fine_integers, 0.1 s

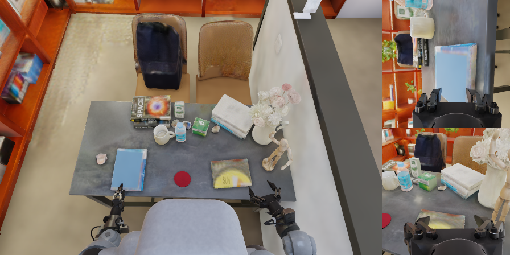R 302 -326 235, 80 23 -55, 28 -96 0, 89. L 321 319 53, 90 1 -44, -44 0 -90, 51. Camera 45 -37 1296, 45 1 -89, 1 -100 0
30192,-32629,23506,-26360,-3755,-14117,8940,32137,31873,5336,-15348,15334,-9492,5068

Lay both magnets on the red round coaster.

30192,-32629,23506,-26360,-3755,-14117,8940,33958,33138,7386,-16462,16234,-8725,5636
